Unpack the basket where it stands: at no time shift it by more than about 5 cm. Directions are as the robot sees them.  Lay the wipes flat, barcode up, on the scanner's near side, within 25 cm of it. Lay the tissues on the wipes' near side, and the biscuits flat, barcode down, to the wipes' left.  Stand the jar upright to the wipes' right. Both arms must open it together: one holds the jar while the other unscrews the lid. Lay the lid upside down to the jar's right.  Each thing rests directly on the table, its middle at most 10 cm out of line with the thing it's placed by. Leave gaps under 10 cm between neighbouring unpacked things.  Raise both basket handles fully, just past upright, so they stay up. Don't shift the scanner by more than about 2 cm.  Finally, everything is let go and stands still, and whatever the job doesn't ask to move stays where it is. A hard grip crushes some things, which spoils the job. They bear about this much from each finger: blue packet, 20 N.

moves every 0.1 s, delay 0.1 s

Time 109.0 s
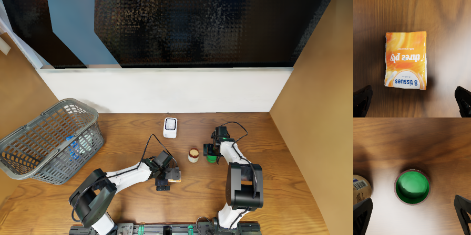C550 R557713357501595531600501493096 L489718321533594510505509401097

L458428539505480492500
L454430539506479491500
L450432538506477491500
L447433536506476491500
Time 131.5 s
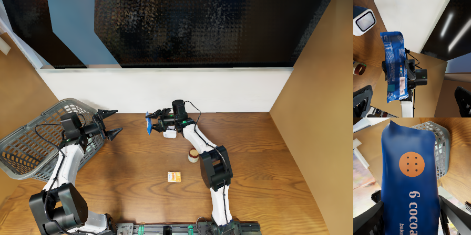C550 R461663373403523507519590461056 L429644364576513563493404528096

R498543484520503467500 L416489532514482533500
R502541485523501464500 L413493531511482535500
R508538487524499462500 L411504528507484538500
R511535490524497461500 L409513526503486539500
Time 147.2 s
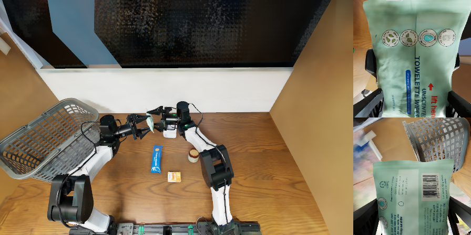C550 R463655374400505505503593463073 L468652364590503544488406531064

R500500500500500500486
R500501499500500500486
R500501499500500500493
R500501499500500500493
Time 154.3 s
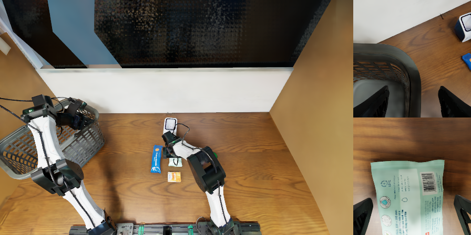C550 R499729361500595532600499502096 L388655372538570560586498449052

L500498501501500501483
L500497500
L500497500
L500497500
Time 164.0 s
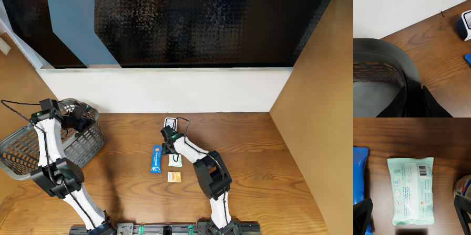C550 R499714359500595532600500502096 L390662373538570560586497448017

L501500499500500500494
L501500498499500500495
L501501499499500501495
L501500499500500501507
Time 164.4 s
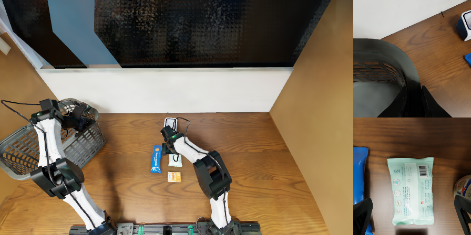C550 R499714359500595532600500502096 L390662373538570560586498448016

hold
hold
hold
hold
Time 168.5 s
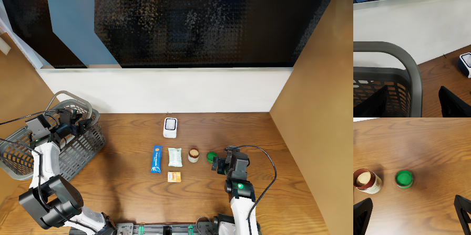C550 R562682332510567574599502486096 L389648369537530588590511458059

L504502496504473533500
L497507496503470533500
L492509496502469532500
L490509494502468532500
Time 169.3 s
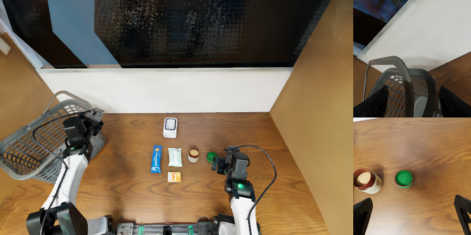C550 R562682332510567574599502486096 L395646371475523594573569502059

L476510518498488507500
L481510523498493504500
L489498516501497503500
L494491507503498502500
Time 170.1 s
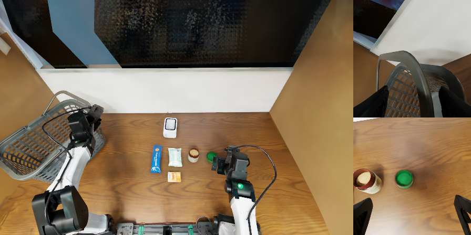C550 R562682332510567574599502486097 L386647377461521590566574511059

L484471478523490487500
L483472469528488482500
L477472460532484477500
L473475455534483473500
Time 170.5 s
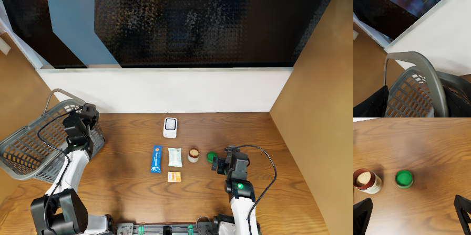C550 R562682332510567574599502486097 L383641373456505590571563531059

L471482453533483470500
L469488452533483469500
L472494456529485471500
L474498460526487473500
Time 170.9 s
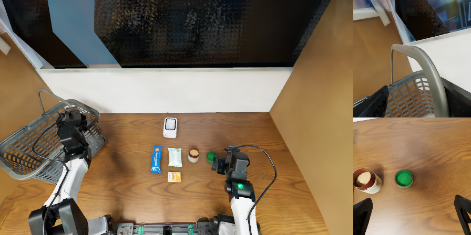C550 R562682332510567574599502486097 L376635362443490581576530557059

L478501465522489477500
L480502468520490479500
L483504472518491482500
L485504474517492484500
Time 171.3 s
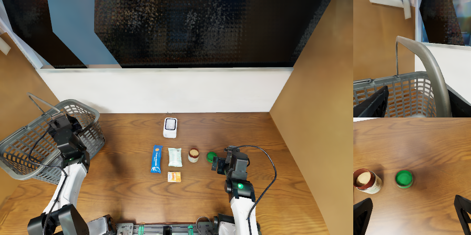C550 R562682332510567574599502486097 L371635354433488573574498568059

L489504479512494488500
L492503483508495492500
L494502486505496496500
L495502488503496497500
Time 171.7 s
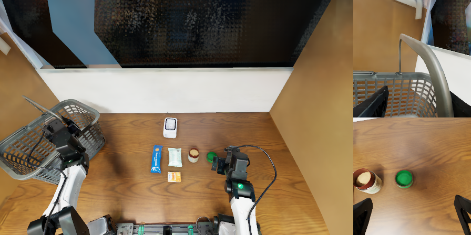C550 R562682332510567574599502486097 L369635352430488570571487569059

L496503489502497498500
L496503489502497498500
L497503491501498499500
L498502495
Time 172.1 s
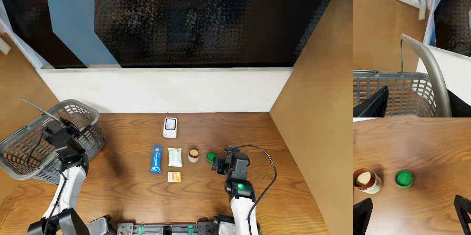C550 R562682332510567574599502486097 L369635349428488569570484570059

L498502497
L498502498
L499502499
L498502499
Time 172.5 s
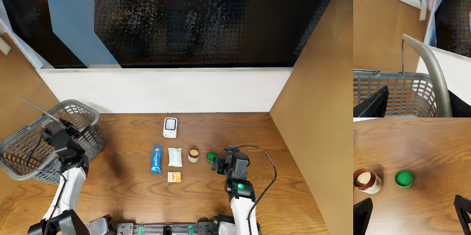C550 R562682332510567574599502486097 L369635349428487568569483570059

L499502500
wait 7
L511502496499499501500
L522502493498500502500
L533503484497500502500
L540501478
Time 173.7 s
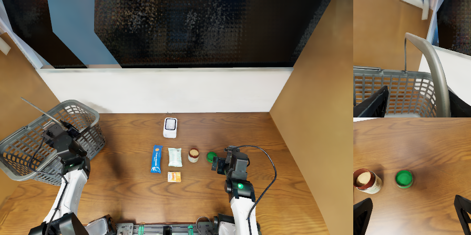C550 R562682332510567574599502486097 L371637346426488567568485572059

L529499473496502498500
L515500471492502495500
L494502474490500491500
L479501478490500489500
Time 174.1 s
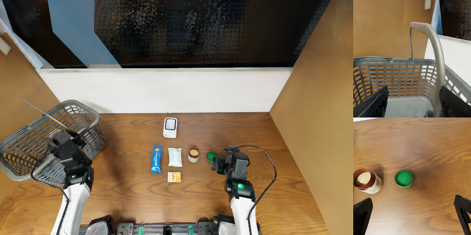C550 R562682332510567574599502486097 L377642335424500565565493576059

L465496483490499485500
L461488488491501483500
L457488493491502480500
L453494497489503478500
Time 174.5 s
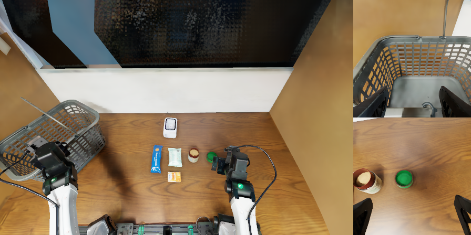C550 R562682332510567574599502486097 L361648322418529550552501585059

L452496498490505476500
L451496498491506476500
L453496499493507478500
L454498500494508480500
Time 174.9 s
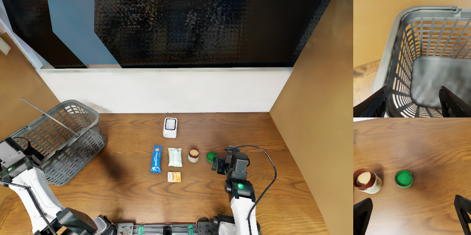C550 R562682332510567574599502486097 L342653312429563533545504589059

L460499502496508483500
L465500504498508486500
L475498508501508491500
L481497510503507494500
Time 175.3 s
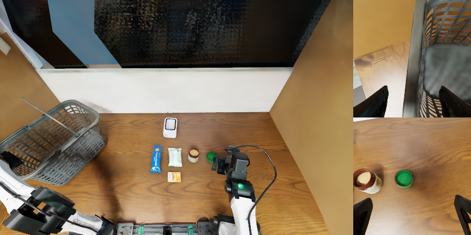C550 R562682332510567574599502486097 L326657305447581524545504589059

L492494513504507496500
L498491516505506499500
L501490517506506500500
L502491516506505500500
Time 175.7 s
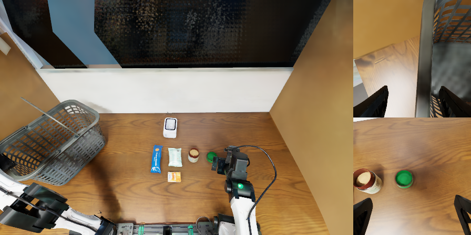C550 R562682332510567574599502486097 L323658304450583523547503588059

L502491516506505500500
L502491516506504500500
L502493513505504500500
L502497509503503499500
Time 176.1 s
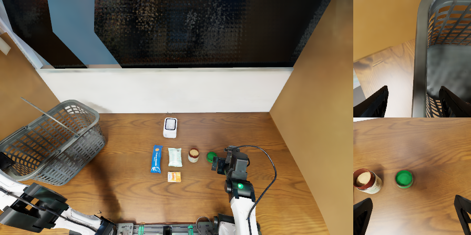C550 R562682332510567574599502486097 L323656306450582527549501587059

L502500506
L501501504
L501500502
hold
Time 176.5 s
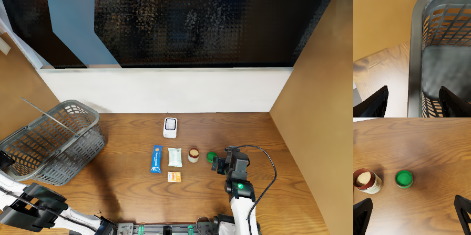C550 R562682332510567574599502486097 L323656307451582530550498586059

hold
hold
hold
hold
hold
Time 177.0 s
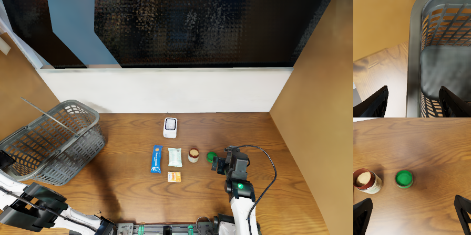C550 R562682332510567574599502486097 L323655308451582530551498586059

hold
L500500499500499500472
L500500499500499500472
L500500499500499500487
hold
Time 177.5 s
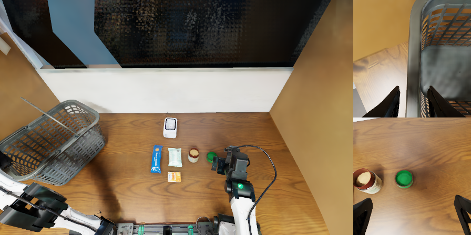C550 R562682332510567574599502486097 L323655308451582530551498586032

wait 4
L499505501
L498510502500501500500
L497514502
L498519501
L498518501499502499500
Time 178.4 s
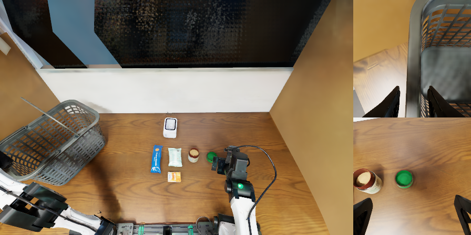C550 R562682332510567574599502485097 L322657308451582531551498586032

L499516501
L500511500
L501508499
L501506499
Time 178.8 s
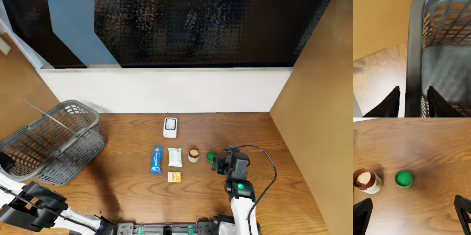C550 R562682332510567574599502485097 L322661309451582530551498586032

L501505499
L501505499
L501502499
hold
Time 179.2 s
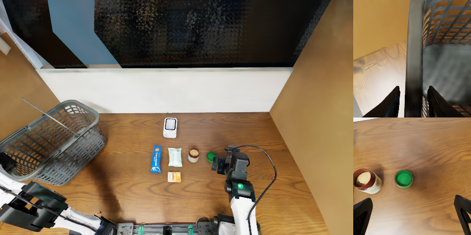C550 R562682332510567574599502485097 L322663309452583530551499586032

L501498500
L501498499
L501497499
L501496499
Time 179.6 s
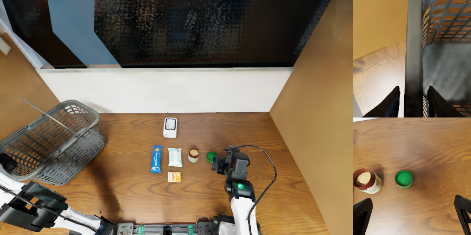C550 R562682332510567574599502485097 L322663309453583530552499585032

L500496499
L500496499
L501496500
L500497500
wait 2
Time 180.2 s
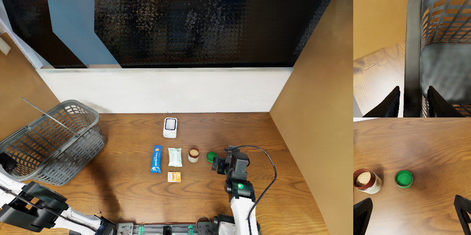C550 R562682332510567574599502485097 L322662309452582531552499585032

hold
L500498500500500500495
L500497500500500500495
L500496500500500500494
L499496500500500500494
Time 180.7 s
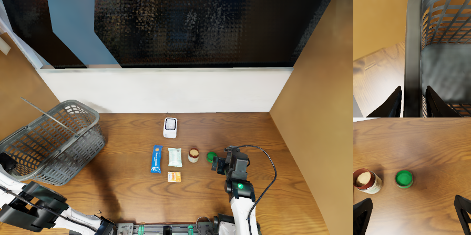C550 R562682332510567574599502485097 L322662309452582531552499585026

L499496500500500501494
L499496501500500501494
L500497500500500500495
L499496500500500500495
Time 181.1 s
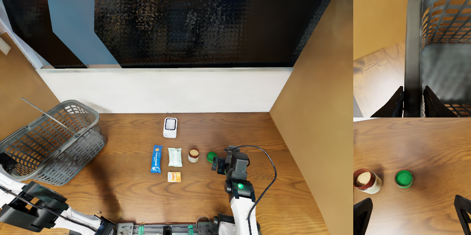C550 R562682332510567574599502485097 L322662309452582531552499585024

L499496500500500501507
L499496501
L498496501
L498497500
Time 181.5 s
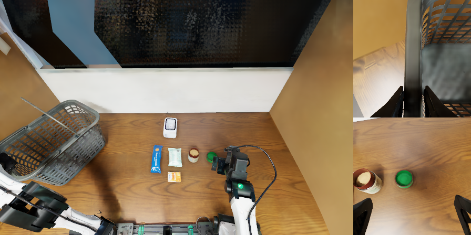C550 R562682332510567574599502485097 L322662309453583530552499585024

L498497500
L498497501
L498497501
L498497500
L498497500
L499498500
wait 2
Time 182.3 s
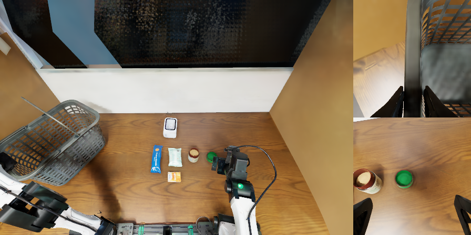C550 R562682332510567574599502485097 L322662309452582531552499585024

L499500500500500500514
L499500500500500500507
L501503500
L503510499499500497500
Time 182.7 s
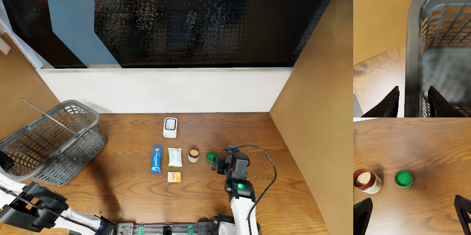C550 R562682332510567574599502485097 L321659309450581531552500585033

L503510500499500497500
L503510500499500497500
L503510499499500497500
L503509499499500497500
L502505499
